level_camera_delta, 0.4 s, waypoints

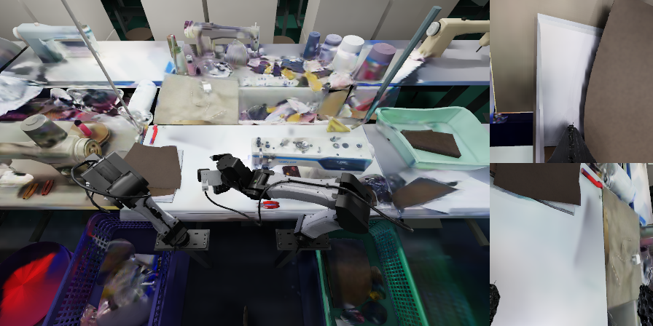R -120 664 407, -63 51 58, 1 -75 66, 94. L -551 840 389, -28 96 2, 4 -1 100, 0. Camera 860, 0 84 55, 100 0 0

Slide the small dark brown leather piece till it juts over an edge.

R479513499505488500500 L557505491497503488500
